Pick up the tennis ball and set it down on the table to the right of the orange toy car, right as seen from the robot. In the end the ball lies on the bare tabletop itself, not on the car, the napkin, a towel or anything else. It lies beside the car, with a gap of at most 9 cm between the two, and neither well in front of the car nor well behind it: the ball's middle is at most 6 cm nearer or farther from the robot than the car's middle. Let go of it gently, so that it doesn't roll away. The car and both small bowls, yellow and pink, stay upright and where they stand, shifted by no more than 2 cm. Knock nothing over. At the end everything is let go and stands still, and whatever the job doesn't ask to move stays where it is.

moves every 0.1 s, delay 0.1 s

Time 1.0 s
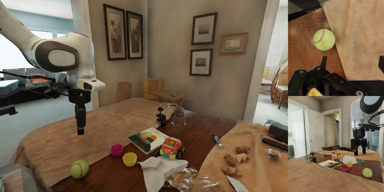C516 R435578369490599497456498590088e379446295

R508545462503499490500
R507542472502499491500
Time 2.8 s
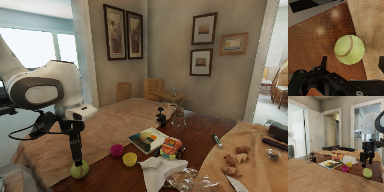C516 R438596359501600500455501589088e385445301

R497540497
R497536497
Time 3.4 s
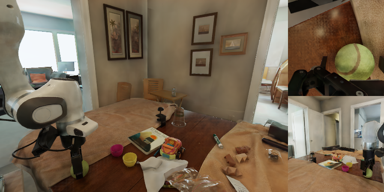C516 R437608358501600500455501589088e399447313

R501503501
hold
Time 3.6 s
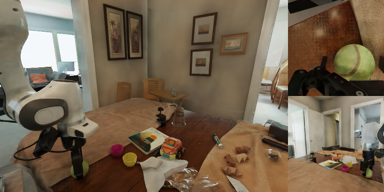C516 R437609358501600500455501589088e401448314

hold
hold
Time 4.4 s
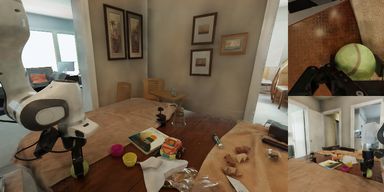C516 R437610359501600500455500589065e401448314

R500500499500500501460
R501490499500500501460
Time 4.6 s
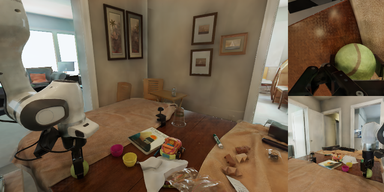C516 R437610359501600500456500590065e401448314

R501480499
R506463500500501500490
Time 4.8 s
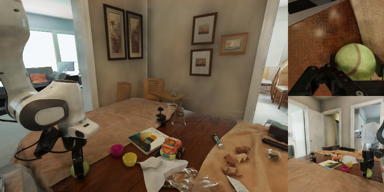C516 R437609358500600500457500590065e401447314

R511447502500503500490
R530440505500507499490
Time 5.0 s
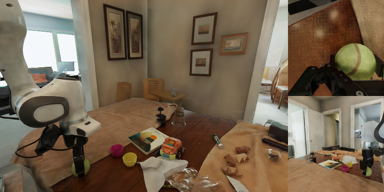C516 R439606358499600500458500591065e397447311

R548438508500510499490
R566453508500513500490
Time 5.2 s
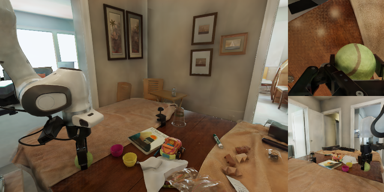C516 R443598360500600500461500592065e391446307

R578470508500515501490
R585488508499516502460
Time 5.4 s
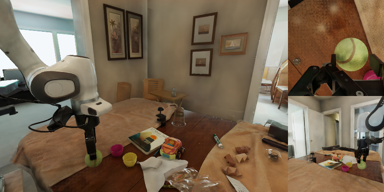C516 R453590362502600502467499594056e389445304

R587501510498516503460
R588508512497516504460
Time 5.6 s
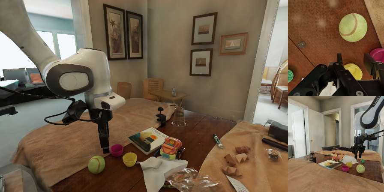C516 R466586363504600503474498597039e393446306

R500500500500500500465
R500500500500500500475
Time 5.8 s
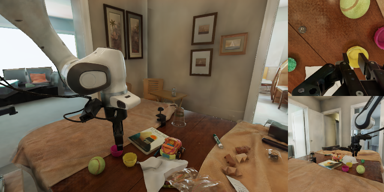C516 R478586364503600503481498598020e401447309

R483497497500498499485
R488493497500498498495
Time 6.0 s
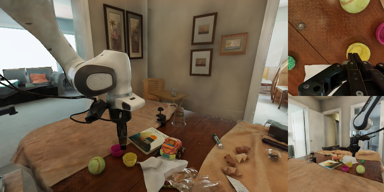C516 R478587364502600502482498598003e403447310

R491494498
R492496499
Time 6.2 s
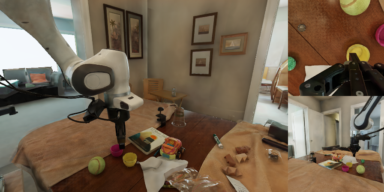C516 R477586364503600503481498598000e402447309

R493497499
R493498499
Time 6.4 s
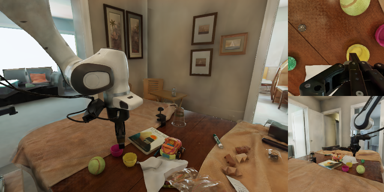C516 R477586364503600503481498598000e401447309

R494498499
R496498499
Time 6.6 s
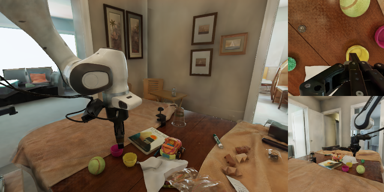C516 R476586364503600503480498598000e401447309

R499498499
R501499498
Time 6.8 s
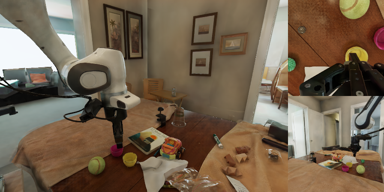C516 R475586364504600503480498598000e400447308

R502500499
R502501499
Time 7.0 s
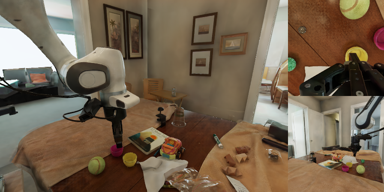C516 R475585364504600503480498598000e399446308

R502501500
hold
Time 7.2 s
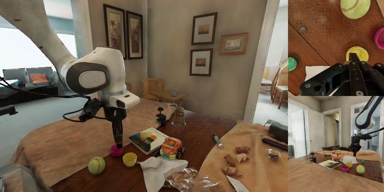C516 R475585364504600503480498598000e399446308

hold
hold
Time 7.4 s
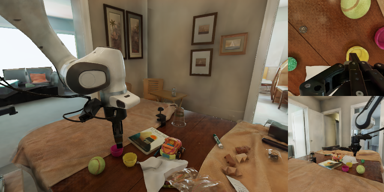C516 R475585364504600503480498598000e399446308

R488502501500501501540
R476502500500501502540
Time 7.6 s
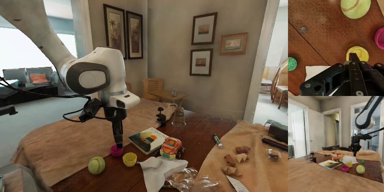C516 R475585364504600503480498598002e399446308

R455506499499502502540
R439508499499503502540
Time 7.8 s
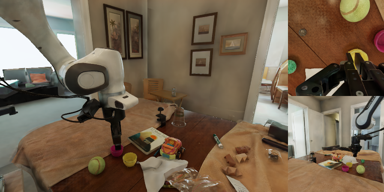C516 R472586364503600502480499598017e398446308

R438513499500503502540
R444517498500504502540
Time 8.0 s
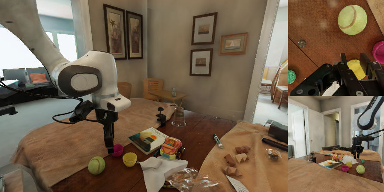C516 R464589364502600500481500598035e396446307

R462518497500504502540
R478518497500504502539
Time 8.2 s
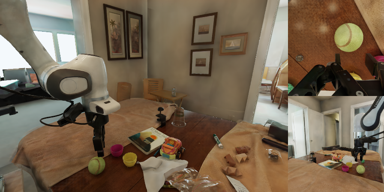C516 R456591364501600500482500598053e393446307

R490512500501503501530
R495507502501502501521
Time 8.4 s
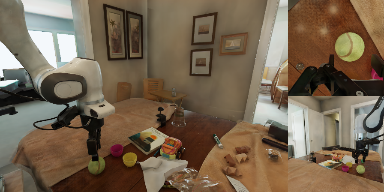C516 R453594362501600499483501598071e393446307

R497505503501502501512
R498503504
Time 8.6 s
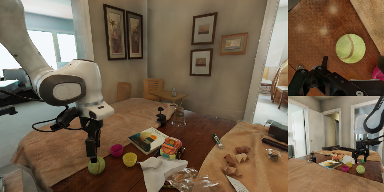C516 R453594362501600500483500599086e393446307

R498503504
R497503503
